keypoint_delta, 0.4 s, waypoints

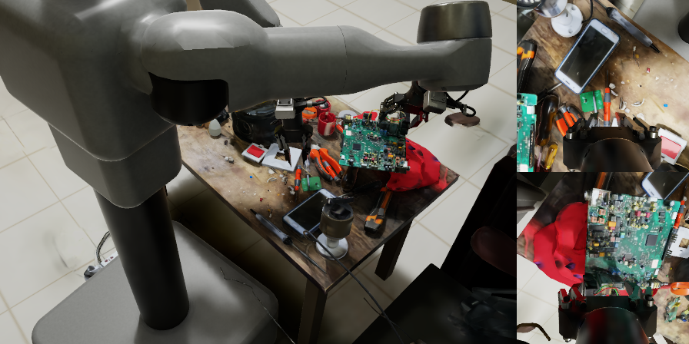R 349 817 926, -14 93 33, -98 -18 9, 74. L 102 889 857, 14 99 -8, -98 15 12, 31. Camera 947, 0 73 68, 100 0 0

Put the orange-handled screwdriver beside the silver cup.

R500500500460493504540507496 L504540496504500501495501501
